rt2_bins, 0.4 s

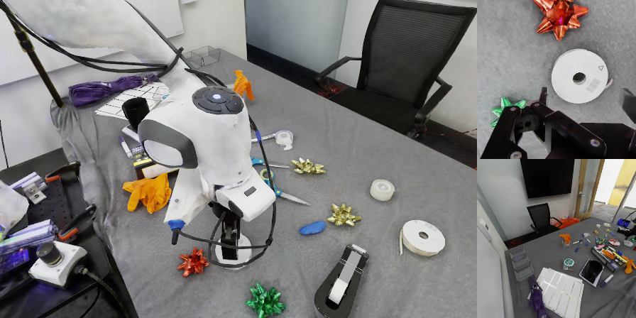R 439 -424 60, -2 0 -100, 63 77 -1, 88. Camera 283 -725 590, 39 64 -66, 82 -57 -7

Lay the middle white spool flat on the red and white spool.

0 128 125 126 128 128 127 1
